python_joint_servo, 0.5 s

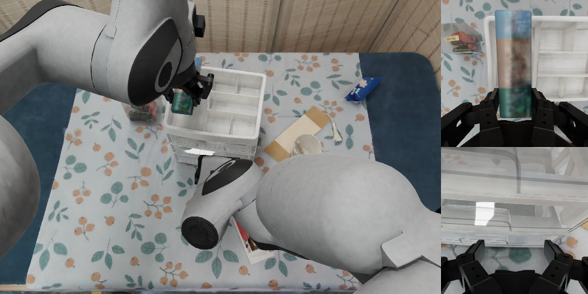R joints 15 24 12 -133 -107 149 87, 505 -30 39, 62 -17 -77, -15 -98 10, 80. L joints 7 7 -26 -111 4 122 -56, 574 61 290, 7 -3 -100, -16 -99 1, 42. Camera 223 -18 858, 39 1 -92, -1 -100 -1
right.servo_j([0.264, 0.412, 0.210, -2.325, -1.871, 2.607, 1.522])
right.gripper.move(0.080)
left.servo_j([0.125, 0.128, -0.460, -1.941, 0.067, 2.133, -0.986])
left.gripper.move(0.042)

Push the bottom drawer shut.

right.servo_j([0.260, 0.413, 0.213, -2.325, -1.871, 2.607, 1.521])
left.servo_j([0.127, 0.128, -0.460, -1.993, 0.070, 2.187, -0.986])
left.gripper.move(0.002)
